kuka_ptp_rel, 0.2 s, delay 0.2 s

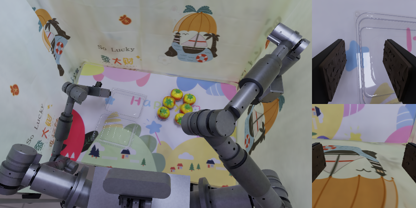R joints 54 107 -130 -96 60 -82 53, 399 -410 399, 2 1 -100, 100 -1 2, 78. L joints 63 112 -92 -110 -12 101 -19, 486 278 91, 38 -31 -87, -18 -95 26, 37. Camera -35 -39 1180, 40 2 -91, 9 -100 1

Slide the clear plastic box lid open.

L: PTP_REL {A1 1.43, A2 0.28, A3 0.35, A4 0.27, A5 0.30, A6 -1.56, A7 0.56}
L: GRIP(36.5)
